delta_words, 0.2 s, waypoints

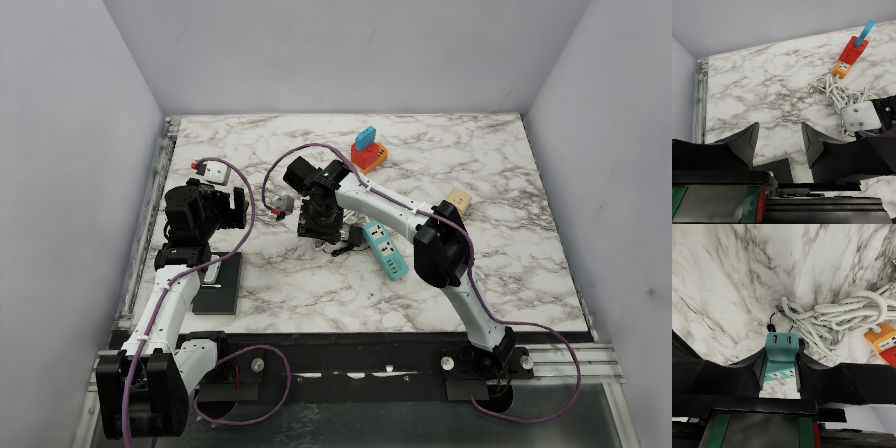R -10 879 474, -16 98 9, 9 -8 99, 41. L -241 777 504, 21 35 91, 97 0 -22, 68. Camera 960, 0 87 49, 100 0 0

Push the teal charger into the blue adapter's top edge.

R right 4 up 36 away 21 tipaway 3 cw 2 tipleft 9 close 41 L tipaway 0
